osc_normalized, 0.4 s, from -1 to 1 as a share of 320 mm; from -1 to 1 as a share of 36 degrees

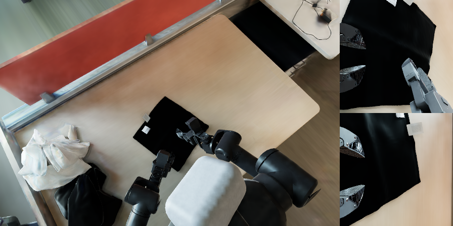R 395 -206 15, 71 2 -71, 4 -100 0, 56. L 322 -56 17, 40 -58 -71, -82 -57 0, 33. Camera 160 47 1130, 29 -20 -94, -58 -81 0

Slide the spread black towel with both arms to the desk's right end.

[0.012, 0.002, -0.010, 0.000, 0.000, 0.000, -0.21, 0.006, -0.011, -0.011, 0.000, 0.000, 0.000, 0.29]
